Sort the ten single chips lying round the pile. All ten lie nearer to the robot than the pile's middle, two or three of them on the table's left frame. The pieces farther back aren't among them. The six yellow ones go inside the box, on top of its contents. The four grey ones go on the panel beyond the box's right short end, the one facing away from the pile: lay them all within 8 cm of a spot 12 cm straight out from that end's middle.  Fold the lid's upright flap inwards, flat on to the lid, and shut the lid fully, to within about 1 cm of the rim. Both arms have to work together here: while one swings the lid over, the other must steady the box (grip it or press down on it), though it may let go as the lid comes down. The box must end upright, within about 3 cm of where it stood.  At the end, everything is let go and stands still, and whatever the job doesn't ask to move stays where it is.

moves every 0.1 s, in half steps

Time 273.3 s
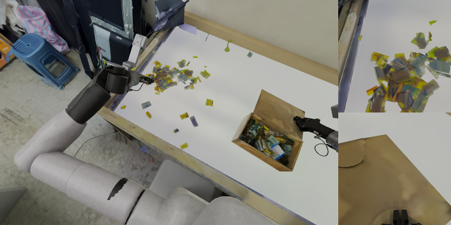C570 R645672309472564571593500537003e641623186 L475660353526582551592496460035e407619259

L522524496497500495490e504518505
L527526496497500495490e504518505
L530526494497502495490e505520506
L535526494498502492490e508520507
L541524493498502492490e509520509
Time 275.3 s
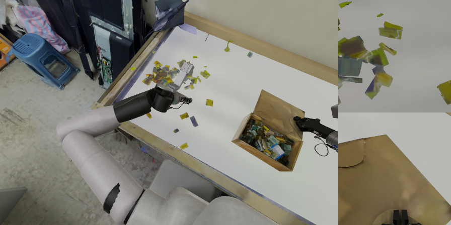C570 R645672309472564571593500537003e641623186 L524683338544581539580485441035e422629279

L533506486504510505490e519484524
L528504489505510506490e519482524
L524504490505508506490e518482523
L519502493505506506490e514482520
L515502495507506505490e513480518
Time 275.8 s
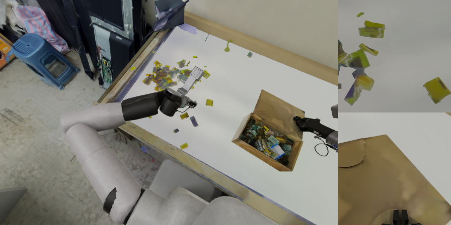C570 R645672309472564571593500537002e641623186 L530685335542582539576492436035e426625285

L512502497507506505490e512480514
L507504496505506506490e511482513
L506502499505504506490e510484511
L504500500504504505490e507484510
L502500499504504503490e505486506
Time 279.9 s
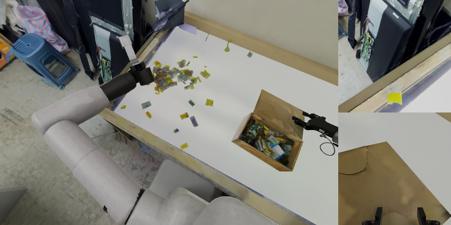C570 R645666310472564571593500537049e641621185 L454677375471577557590500544045e420608281

R478496515503498501500e500500509
R452492534505498502500e498502519
R424490550506496504500e496502529
R399490558507494505500e494504538
R381486563507494505500e492504544
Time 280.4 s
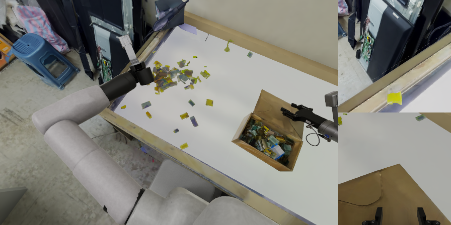C570 R630663320469560574593501537049e640622192 L454677375471577557590500544045e420608281

R360486560506492508500e491502549
R340486556506490508500e487500555
R329490546504492507500e484500559
R317494532499492507500e481500561
R310500513496490506500e477498562
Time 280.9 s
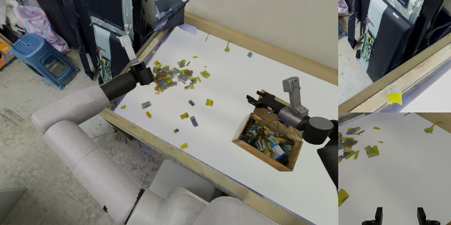C570 R590660333462555575591506541049e636622206 L454677375471577557590500544045e420608281

R307506497494488505500e474496564
R310516475490488503500e469496564
R318522456488488499500e468494562
R329528437487488495500e465492560
R345534425484486490500e462490559
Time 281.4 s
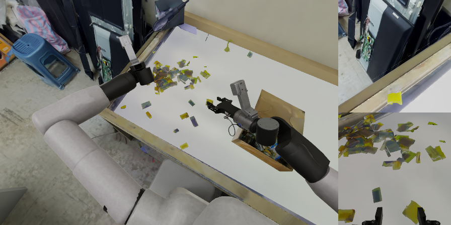C570 R549664326457561567588511546049e629621219 L454677375471577557590500544045e420608281

R361538412483486488500e460490555
R381540407484486486500e462490550
R401540402487486482500e461490544
R421538403489486481500e463490538
R437534408489486483500e468492534
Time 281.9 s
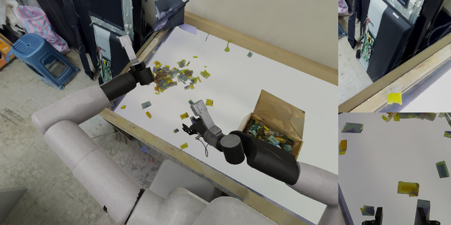C570 R521674300461576552584505555049e619618232 L454677375471577557590500544045e420608281

R457530421489488483500e471492527
R468526435493490486500e476494523
R479518452497492488500e481494516
R490512470496496493500e489496510
R497506488e495498504
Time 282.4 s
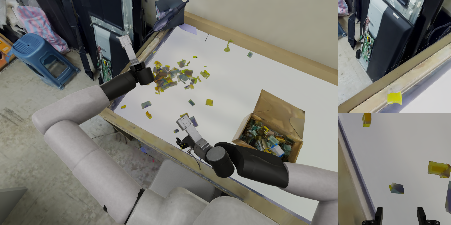C570 R515679288466582546580500559049e615617236 L454677375471577557590500544045e420608281

R498504496
hold
hold
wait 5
R495504504 L494504510501500502506
R490506512 L489508519501500502506
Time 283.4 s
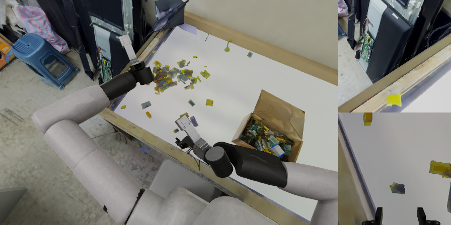C570 R514679288466582546580500559049e614617237 L454677376471577557590500544048e421608282

R486508513 L485512523
R490506507 L489508514
R490506507 L489508514
R487508511 L489510519
R486508512 L485512519
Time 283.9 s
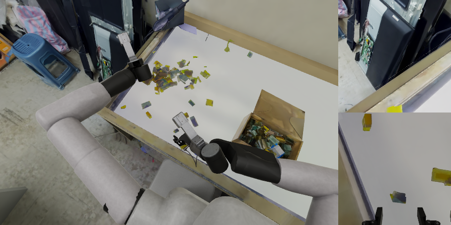C570 R511681291466582546580500559049e611617239 L451679381471577557590500544050e423608283

R488506508 L487510515
R490506507 L488508512
R490506507 L491508513
R490506507 L491508513
R492506506 L490508512
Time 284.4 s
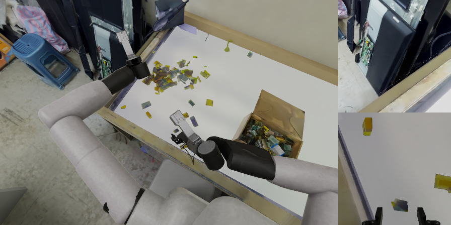C570 R509682293466582546580500559049e608618241 L449681385471577558590501544050e424609285

R494506505 L491508509
R493504504 L493508508e500512500
R495502503 L495504504e499514498
R496506502 L496508502
R496510502e499518498 L495510503
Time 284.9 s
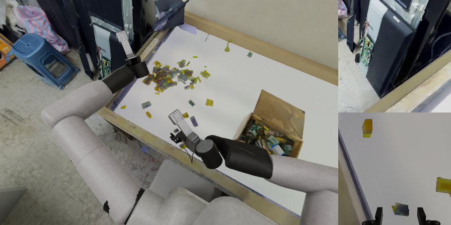C570 R508683294466582546580500559049e607619241 L448683386471577557590501544050e424610285

R496512502e497520499 L495510503
R496510502 L497508504
R497508504 L497510504
R496508502 L497510504
R496510502 L495510503
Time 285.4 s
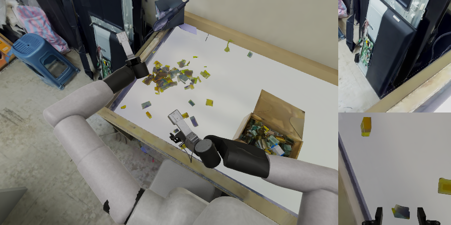C570 R508685295466582546580500559049e606622241 L447685387471577557590501544050e425611286

R496508502 L496506502
R498508501 L496508502
R497508499 L498510501
R497510499 L496512500e498514496
R497508499 L498508501e496514497
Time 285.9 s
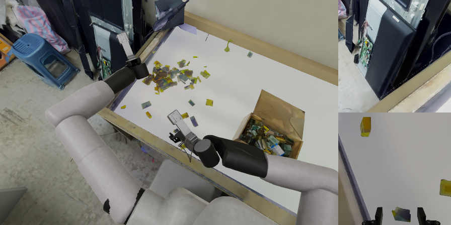C570 R507686296466582547580500559049e606622242 L447686388471576558590500544050e426612286

R499508498 L496508497
R501508497e500516496 L496508495
R501508497498500501460e500518496 L496508495500500500460
R502510495498500501460 L496508495500500500460
R503508496497500499464 L499508494498500501462
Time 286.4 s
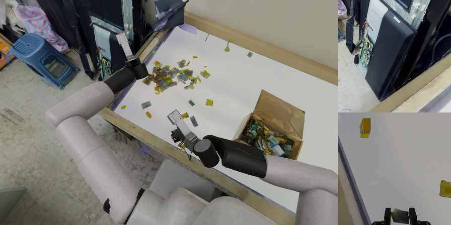C570 R507687296466581547581500559025e606624241 L447686388471576558589500545026e425613286

R502508495497500499476 L502506495498500501474
R502508495497500499476 L502506495498500501474
R502508495497500499476 L503506496498502501474
R502508495 L501506497
R502508495 L501506497
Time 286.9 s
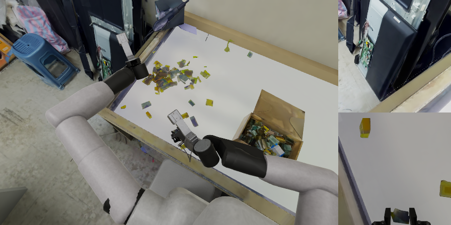C570 R507687296466581547581500559025e607624241 L447686388471576558590500544026e425613286

R502508495 L501506497
R502508495 L501506497
R502508495 L501506497
R502508495 L501506497
R502482495 L500480496
R502458495 L500456496
R537434489 L513432494502506499490
R574428477503504501490 L525424492504514498490
R597428475503508501490 L530424488504518498490
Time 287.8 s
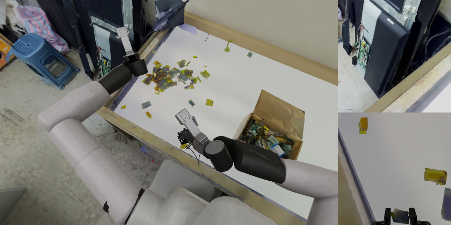C570 R516675291466583545581501558025e614618236 L450675385475577559593502537026e422611283

R595428471503506501490 L527422487504518498490
R596426473504506498490 L528422489502518499490
R595426471504506498490 L528422489502518499490
R596426473504506500490 L530424488504518498490
R595428471503506501490 L529424486504516498490
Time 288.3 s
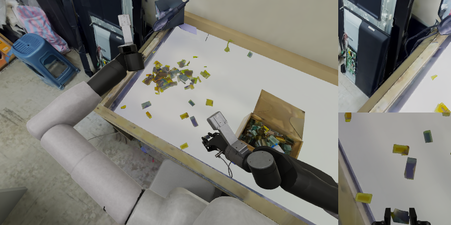C570 R540658282469583547584501555025e632608216 L458658381486577562598501521026e418609278

R595428471503508501490 L528424484504516498490
R594426474503508501490 L527422487504518498490
R596426473502506499490e530458388 L527422487502518499490
R596426473504506498490e522460385 L527422487504516498490
R600424471504508498490 L527422487504518500490
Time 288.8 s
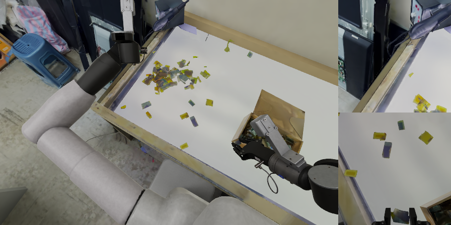C570 R563641273471583548586501551025e640599190 L465641376497577563600501504026e416607276

R597426470504510500490 L526422485503518501490
R596426473504510500490 L527422487504516498490
R595428471503508501490e472422374 L530422488504518498490
R568446484504508498490e477444416 L515450495504510498490
R537464493504506498490e486476458 L501476502
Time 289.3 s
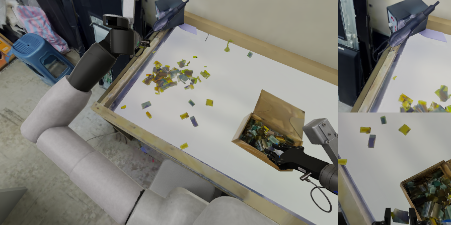C570 R581628267473582550588501547025e638591168 L472627373506576564600501490026e417605277

R513486500 L496492502
L496494502
L496494502
L496496502
L496496502
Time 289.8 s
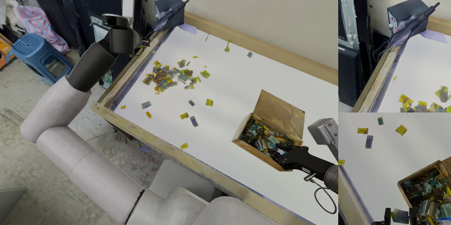C570 R582627267473582550589500546025e637590167 L471626373506576565600501490026e417605277

hold
hold
R502500504501500502490e501506497
R507498514505502506490e503514496
R517496530509506513490e506524495
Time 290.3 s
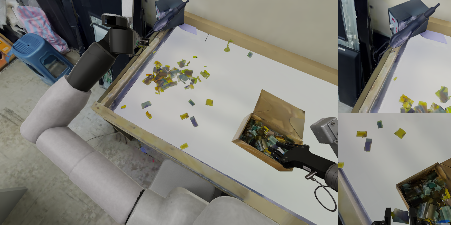C570 R582626269472581552589501546025e638591167 L471626373506576565600501491026e417605277

R529498541511508522490e507534492
R543502550512512525490e508542489
R562510554515514526490e508550485
R581522552517516525490e505552478
R602538544515518522490e500552469
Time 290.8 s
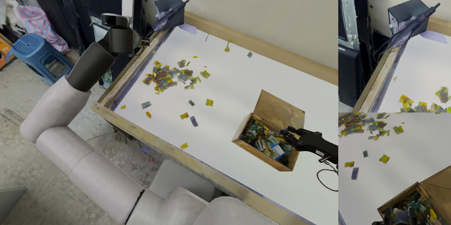C570 R598627283463564567592513538025e639602162 L471626373506576565600501491026e417605277

R617556530514518515490e496548464
R629576508511518508490e491544458
R636596482504516503490e486536453
R635612456498512496490e483526451
R628624433493508490490e480516450
